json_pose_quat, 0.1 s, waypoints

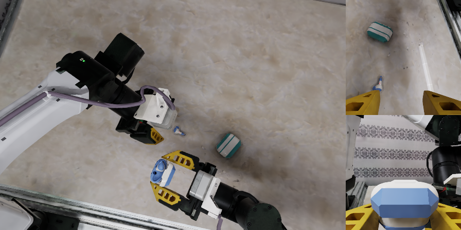R 176 24 225, 20 97 15, 97 -21 7, 44. L 273 46 137, -21 -72 -67, -98 14 15, 36. Camera 151 -7 779, 24 6 -97, 21 -98 -1
{"right": {"position": [0.176, 0.024, 0.225], "rotation": [0.456, -0.492, -0.430, -0.604], "gripper": 0.044}, "left": {"position": [0.273, 0.046, 0.137], "rotation": [0.349, 0.620, -0.671, 0.211], "gripper": 0.036}}

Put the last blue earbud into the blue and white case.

{"right": {"position": [0.177, 0.024, 0.226], "gripper": 0.034}, "left": {"position": [0.287, 0.028, 0.097], "rotation": [0.333, 0.556, -0.732, 0.207], "gripper": 0.037}}
